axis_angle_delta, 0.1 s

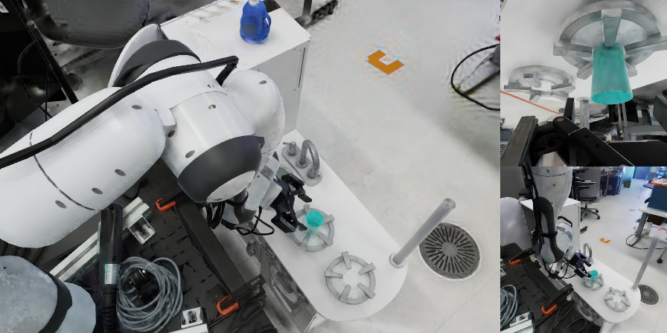R 590 15 97, 51 -50 -70, 69 72 -1, 80. Camera 225 -308 1113, 27 45 -86, 86 -51 0

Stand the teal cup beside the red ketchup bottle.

position: 1.1 -0.8 -2.5; rotation: 0.80 0.59 0.06 1.2; gripper: 8.0
